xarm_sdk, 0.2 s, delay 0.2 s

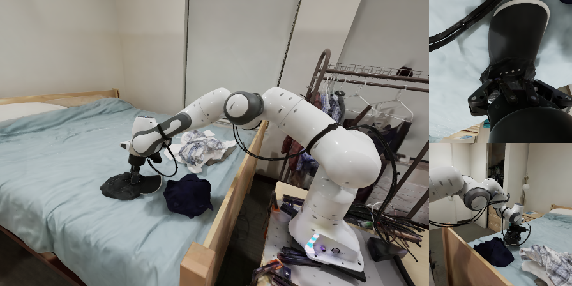R 789 83 33, 14 21 -97, -78 62 3, 45. Camera 191 527 587, 35 -84 -41, -90 -42 10
arm.set_servo_cartesian([789.2, 83.1, 32.7, 178.4, 14.6, -129.0])
arm.set_gripper_position(429)

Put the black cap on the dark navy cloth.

arm.set_servo_cartesian([797.8, 80.8, 26.9, 180.0, 14.9, -129.0])
arm.set_gripper_position(0)
